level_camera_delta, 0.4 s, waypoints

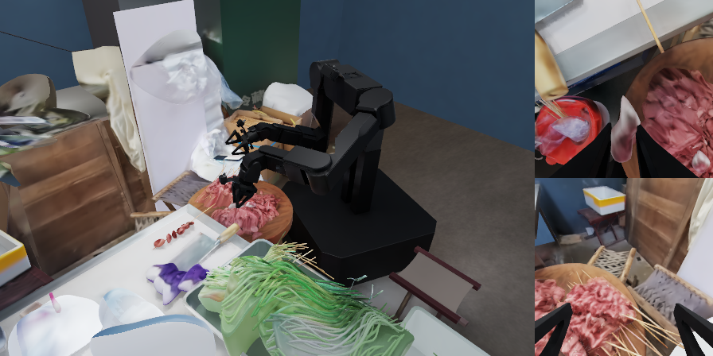R -167 910 1578, -87 35 -33, -36 0 93, 99. L -113 919 1173, -35 90 -25, -41 9 91, 24. Camera 1116, 0 56 83, 100 0 0

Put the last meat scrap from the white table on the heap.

L447578606499537498496
